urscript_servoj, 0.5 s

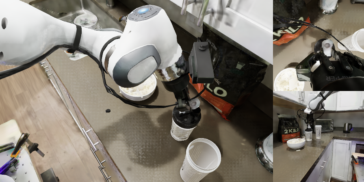R joints -11 11 -6 -112 -16 145 -142, 659 -227 192, 33 -30 -90, -67 -75 0, 32. Camera 308 -428 728, 37 50 -78, 81 -59 1
servoj([-0.1946, 0.1895, -0.1021, -1.9499, -0.2831, 2.5376, -2.4798])
rq_move(163)

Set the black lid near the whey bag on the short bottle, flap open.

servoj([-0.0742, 0.0729, -0.2496, -2.1824, -1.3763, 2.8139, -1.4587])
rq_move(255)
